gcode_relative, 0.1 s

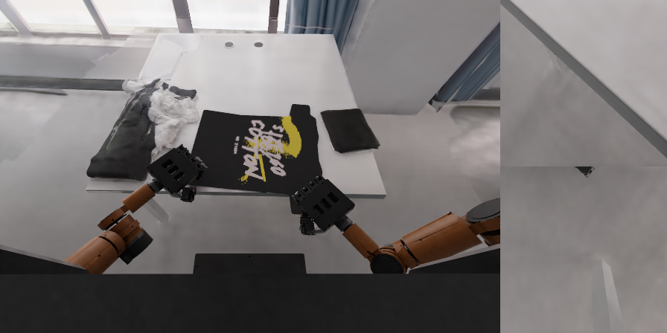R 394 -205 15, 8 -5 -100, -100 1 -8, 0, tips -99 -83 139, -89 -98 128, -43 -76 99, -37 -90 42, -19 -109 35. L 508 221 28, 9 5 -99, 99 -10 9, 41, tips -96 76 147, -96 116 151, -73 134 148, -37 91 42, -18 109 35. Base. Head 0 58. Camera 100 -1 794, 53 0 -85, 0 -100 0

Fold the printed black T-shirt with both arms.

T1 G91 G1 X0.1 Y0.0 Z-1.7 A-0.1 B-0.1 C0.0 S0.0
T2 G91 G1 X0.1 Y0.1 Z-3.5 A0.0 B0.0 C0.0 S39.5
T2 M100 (index) -0.2 -0.2 -1.1
